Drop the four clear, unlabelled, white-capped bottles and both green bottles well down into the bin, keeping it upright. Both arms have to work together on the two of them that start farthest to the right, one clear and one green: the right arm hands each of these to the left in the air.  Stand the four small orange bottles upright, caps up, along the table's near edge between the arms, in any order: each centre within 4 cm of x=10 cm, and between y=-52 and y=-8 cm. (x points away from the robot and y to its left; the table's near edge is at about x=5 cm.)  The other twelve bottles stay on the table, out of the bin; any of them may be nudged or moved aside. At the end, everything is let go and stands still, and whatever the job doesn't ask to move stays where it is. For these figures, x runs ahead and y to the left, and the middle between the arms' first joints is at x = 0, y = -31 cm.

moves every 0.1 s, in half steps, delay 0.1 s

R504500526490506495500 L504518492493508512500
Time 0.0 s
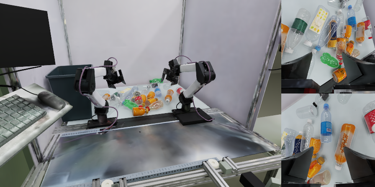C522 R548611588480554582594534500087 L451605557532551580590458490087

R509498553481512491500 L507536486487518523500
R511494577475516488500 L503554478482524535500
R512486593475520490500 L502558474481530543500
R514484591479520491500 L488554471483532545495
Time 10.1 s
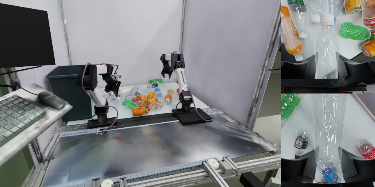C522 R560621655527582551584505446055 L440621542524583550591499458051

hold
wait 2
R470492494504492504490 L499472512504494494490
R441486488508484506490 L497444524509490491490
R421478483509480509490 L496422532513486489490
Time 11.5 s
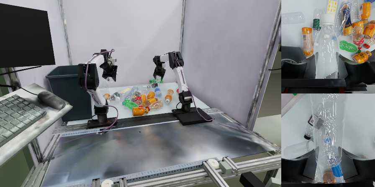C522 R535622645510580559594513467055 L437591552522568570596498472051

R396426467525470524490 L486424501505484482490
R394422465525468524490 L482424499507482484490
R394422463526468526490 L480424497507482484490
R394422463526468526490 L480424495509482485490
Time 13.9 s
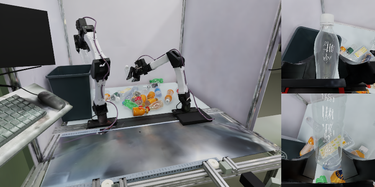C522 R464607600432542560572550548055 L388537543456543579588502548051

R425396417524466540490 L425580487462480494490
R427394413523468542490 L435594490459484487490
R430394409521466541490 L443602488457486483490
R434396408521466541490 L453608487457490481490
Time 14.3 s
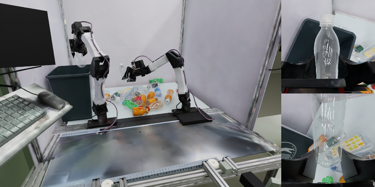C522 R455603590421530554561554559055 L379546542450555567583508555051

R438398406521466541490 L459610485457492479490
R444402404519468541490 L469614482457494475490
R446408400519466541490 L475610482459496475490
R450412397518466539490 L483604481461498476490
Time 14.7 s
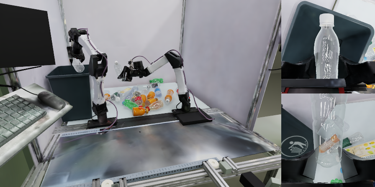C522 R447598579412517545546556568055 L374559541454570554582510557051

R454414397518466539490 L491596479465498476490
R458420395518466539490 L495568482475498482536
R463426393516466539490 L497546484483498489536
R473442420512474531490 L497528486488498493533
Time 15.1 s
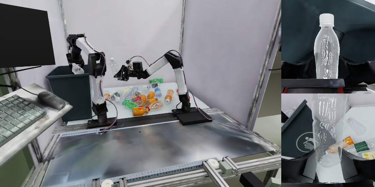C522 R441591566406503535530557576055 L373570540461580545583509556067

R481454445509480523490 L495524488488498495500
R492462467507486516490 L495522488490498495500
R495466478505490512490 L497522488490498493500
R495472478505490510490 L505496488498496498500
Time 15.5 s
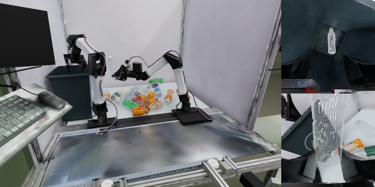C522 R438588560405495529521557579055 L372571539461581544582510556086

R495474480505490508490 L513466491510492503500
R495476480503490508490 L530436502522494505500
R497482484504492506490 L543412511534496508500
R497486488502496504490 L551406515538498508500
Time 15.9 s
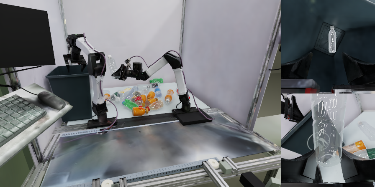C522 R438586559404492527517557581055 L373569538460581543581509558086

R498492494 L569414522540504504500
R500496498 L580422529540510499500
R502496502 L582432533538512494500
R502496504 L586438537539516490500
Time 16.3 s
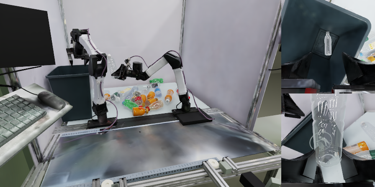C522 R437585557404490525515556581055 L380559541458572555582504557086

R502496504 L588444538537520488500
R502496504 L594450538537524486500
R502496504 L596452538537526486500
R502498502 L598456538535528484500
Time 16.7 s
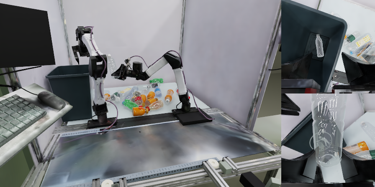C522 R437585557404490525515556581055 L392555545468568566587495548086

L598464538533530482500
L599476544529532478500
L601486546528534476500
L595486546526532476500
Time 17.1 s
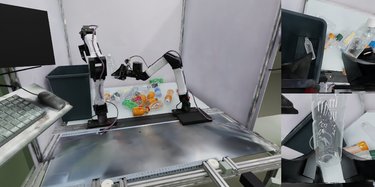C522 R437585557404490525515556581055 L405553550483563576593484534086

L591490546524530475500
L583488543523528477500
L576490539521526479500
L566486534519522481500
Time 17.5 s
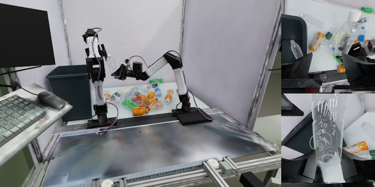C522 R437585557404490525515556581055 L417557555500561579594474520086

L549476525519516485500
L545476521517514487500
L541480517517512489500
L541486517515512489500
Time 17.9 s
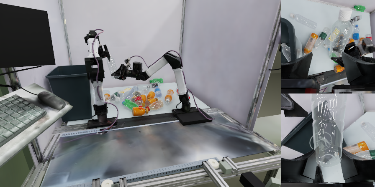C522 R437585557404490525515556581055 L422559558508559580594469513086

L537486514513510489500
L533480514515510489500
L533478512515510491500
L535482512513510491500
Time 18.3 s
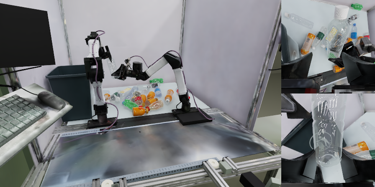C522 R437585557404490525515556581055 L425561559512559580594466510086

L533480510513510491500
L528478508513508491500
L522476505512506493500
L520476505512506493500
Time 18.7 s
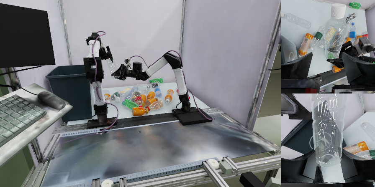C522 R438585557404490525515556581055 L427562560515559580593465508086

L520474503512506493500
L520474503512506493500
L516478501510504495500
L512484501508504497500
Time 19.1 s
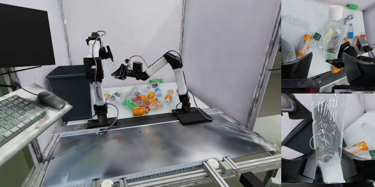C522 R438584557404490525515556581055 L429560561517556581593463506086

L506492502
hold
L500504502
L498506502
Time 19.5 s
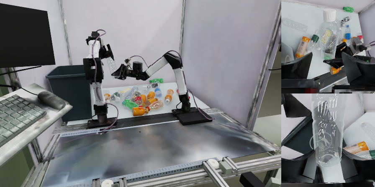C522 R438584557404490525515556581055 L430558561519553583592462503086

L498506502
L498504502
L498504502
L498504502
L498504502
L498504502
L498504502
L505510520
L512518539500502504500
L515524553502502506500
L510526559504498506500
